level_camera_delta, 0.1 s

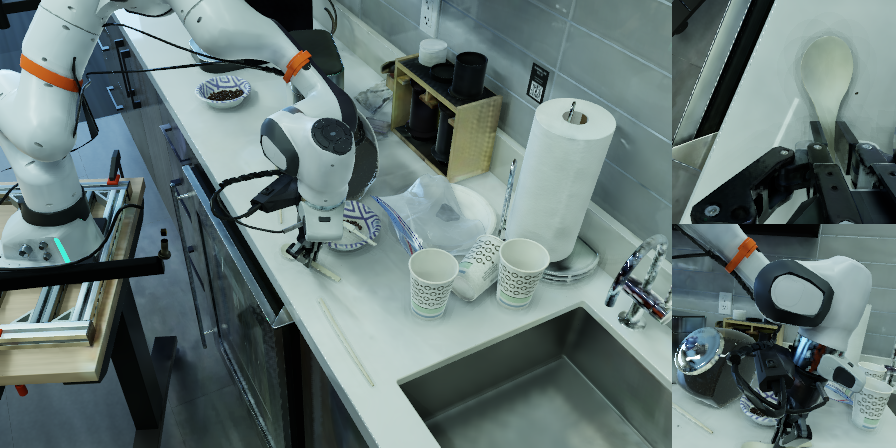R -49 902 942, -14 97 19, 64 -6 77, 15. Camera 921, 0 65 76, 100 0 0

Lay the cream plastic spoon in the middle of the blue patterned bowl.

R501461502500501499485
